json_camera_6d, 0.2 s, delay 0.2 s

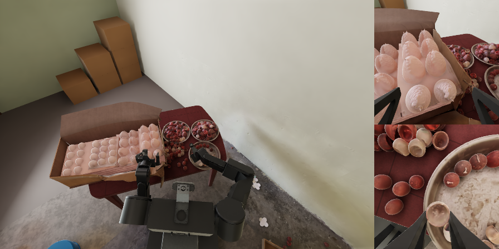R 60 267 1237, -23 38 90, 81 -43 39, 30. L -244 193 1023, 4 -50 87, 100 4 -3, 99. Camera 1204, 1 -63 -78
{"right": {"position": [0.060, 0.267, 1.237], "rotation": [-0.532, -0.821, 0.206, 0.814, -0.429, 0.392], "gripper": 0.030}, "left": {"position": [-0.244, 0.193, 1.023], "rotation": [0.022, -0.866, -0.499, 0.999, 0.040, -0.026], "gripper": 0.099}}

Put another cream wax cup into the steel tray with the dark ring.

{"right": {"position": [0.087, 0.284, 1.250], "rotation": [-0.526, -0.822, 0.218, 0.818, -0.419, 0.394], "gripper": 0.025}, "left": {"position": [-0.244, 0.193, 1.023], "rotation": [0.022, -0.866, -0.499, 0.999, 0.040, -0.026], "gripper": 0.099}}
